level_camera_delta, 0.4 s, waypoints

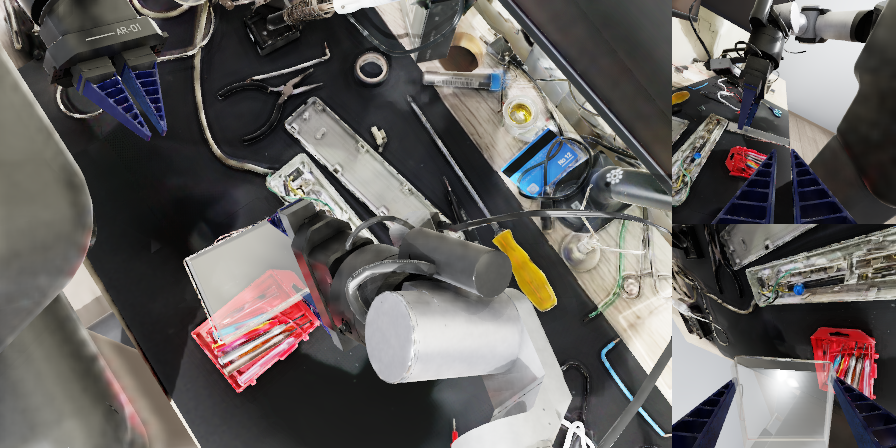R -46 825 177, -43 80 42, 35 57 -74, 93. L -178 727 286, 57 0 -82, -71 -50 -49, 16. Camera 951, 0 97 25, 100 0 0

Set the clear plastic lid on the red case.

R488523478470483461460 L500500500500500500501
